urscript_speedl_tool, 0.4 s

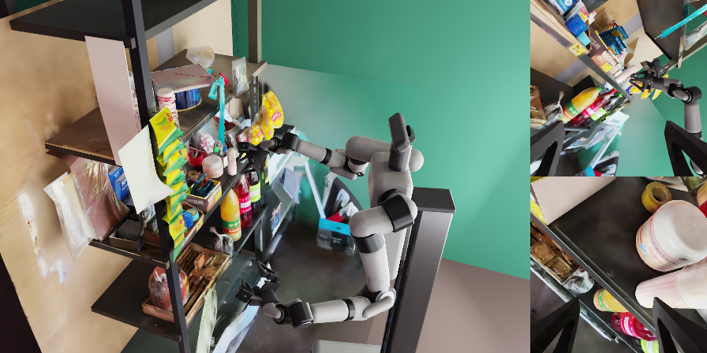R -97 1122 1712, -72 69 4, -29 -36 89, 59. L -41 1160 1151, -44 -16 89, 57 -81 13, 81. Base. Camera 1197, 0 56 83, 100 0 0

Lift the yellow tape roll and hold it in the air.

speedl(in_tool([0.005, -0.017, 0.015, 0.13, -0.33, -0.20]), a=5) # right
rq_move(126) # right
speedl(in_tool([0.000, 0.000, 0.000, 0.00, 0.00, 0.00]), a=5) # left
rq_move(29) # left
set_base([0.000, 0.000, 0.000])
